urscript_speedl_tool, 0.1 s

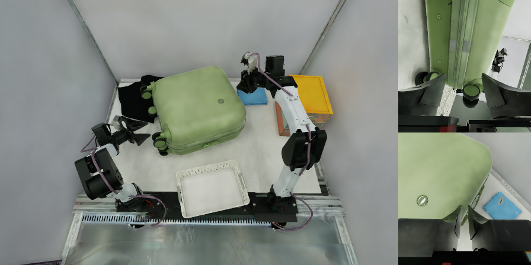R 164 688 637, -68 47 56, 64 0 77, 12. L -277 803 481, 70 19 69, 8 -98 19, 80. Camera 956, -3 87 49, 100 3 0

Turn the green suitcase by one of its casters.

speedl(in_tool([0.014, -0.148, 0.003, -0.09, -0.34, 0.07]), a=5) # right
rq_move(182) # right
speedl(in_tool([0.063, -0.055, 0.102, -0.01, -0.03, -0.01]), a=5) # left
rq_move(12) # left
